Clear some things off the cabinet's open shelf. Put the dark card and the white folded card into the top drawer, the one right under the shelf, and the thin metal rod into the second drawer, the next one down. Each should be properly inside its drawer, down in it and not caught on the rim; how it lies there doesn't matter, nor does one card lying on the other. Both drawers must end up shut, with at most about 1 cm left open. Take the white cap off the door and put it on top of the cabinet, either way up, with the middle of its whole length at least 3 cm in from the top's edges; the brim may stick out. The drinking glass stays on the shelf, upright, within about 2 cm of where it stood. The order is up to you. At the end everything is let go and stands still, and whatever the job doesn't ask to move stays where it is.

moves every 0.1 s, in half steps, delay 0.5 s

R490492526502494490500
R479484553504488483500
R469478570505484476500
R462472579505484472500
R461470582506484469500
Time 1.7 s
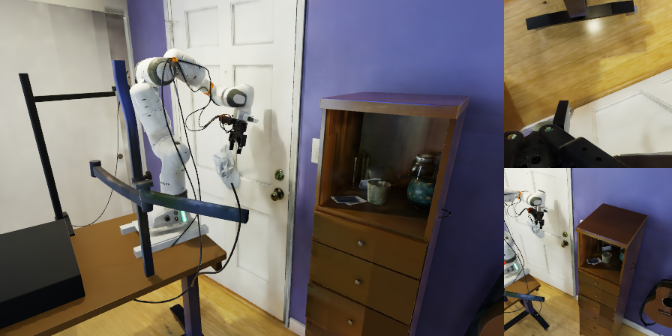C518 R477603620479597487452501588088e404499556

R466472573506484469500
R470478572506484469495
R473482573506484469495
R474484570506484469500
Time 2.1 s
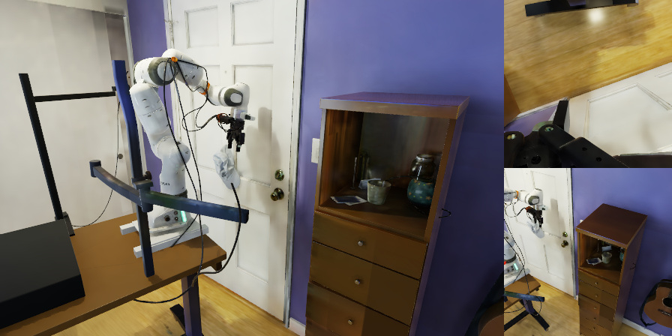C518 R474601630487598488446503584088e402499556

R473486573506484469494
R472488577506484469494
R476490576506486469495
R476492580506484469492
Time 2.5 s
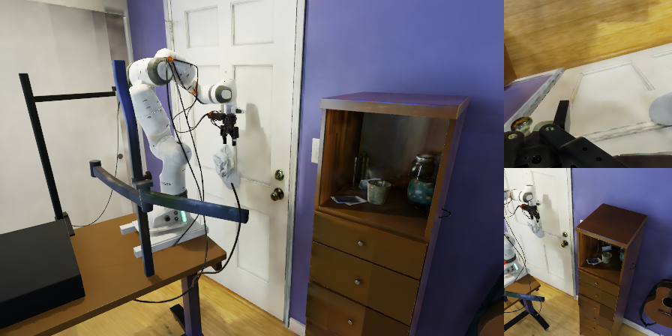C518 R469597643502600492439508579083e398500555

R476496586507484471492
R478498586506484473494
R479502592506484473490
R480502596506484473490
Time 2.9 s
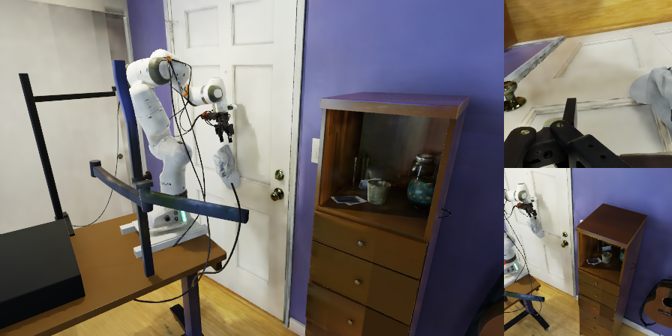C518 R464595655517598496433515573077e397500556

R482502595505486476492
R488502573504490483500
R495502563504492485488
R500500556505494487488
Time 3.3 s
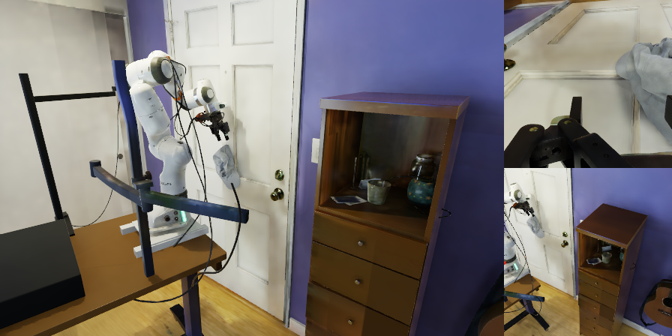C518 R460595667532595501429523567067e396500559

R501500554505494487491
R500500550504494489500
R499498544502496490500
R501498539503496492500
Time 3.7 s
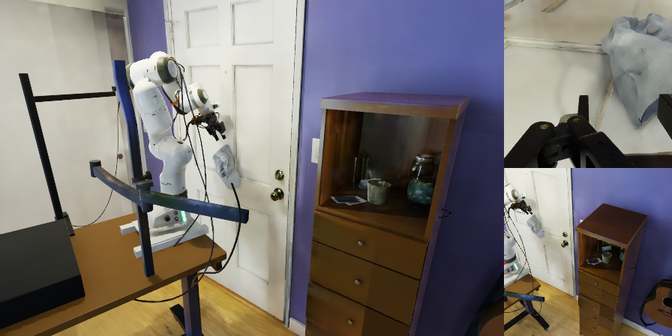C518 R456596677541591506427529562056e399500563

R502498534503498492500
R503498532504498494500
R503496532504498494500
R502496530504498494500
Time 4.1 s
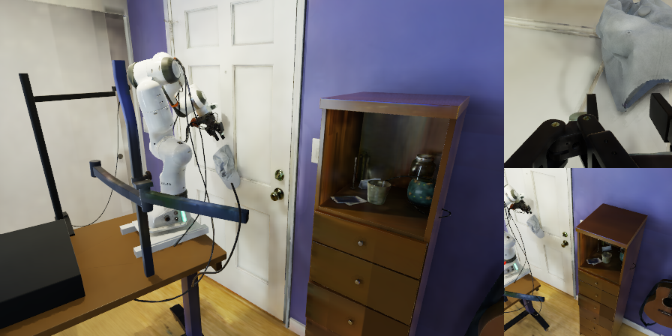C518 R455597683546588509427532560046e401499567

R504496524
R504496520
R506496515
R507494512
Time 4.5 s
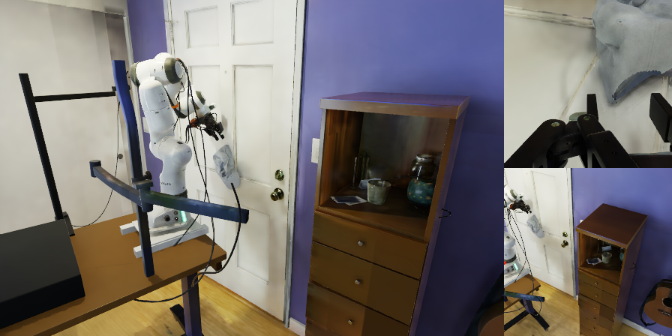C518 R454597686549587510426534558046e402499569

R507494512
R507494512
R505496511
R503498507
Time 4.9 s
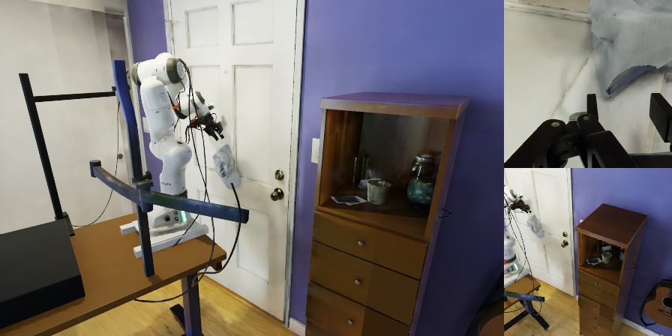C518 R453598688550586511426535558046e403500570

R502500504
hold
hold
hold
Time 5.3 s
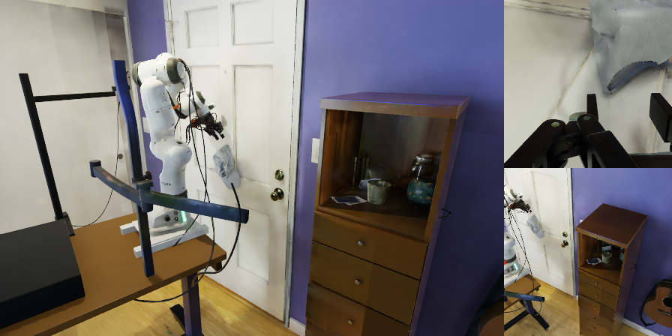C518 R454597689550586511427535559046e403500570

hold
R509520501
R520540502
R527556502497500499500
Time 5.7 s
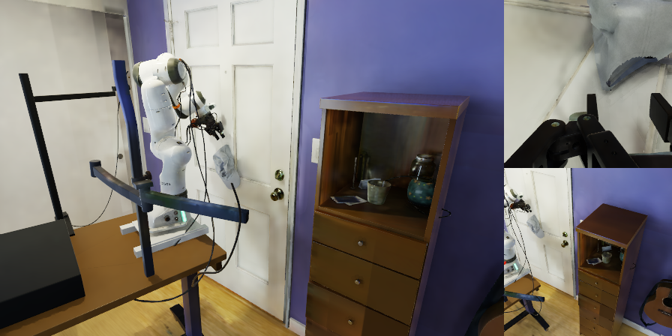C518 R454597689550586512427535559046e404500571

R527566497
R521564493
R516556491
R510548489
R509542485
R504530485500500500460
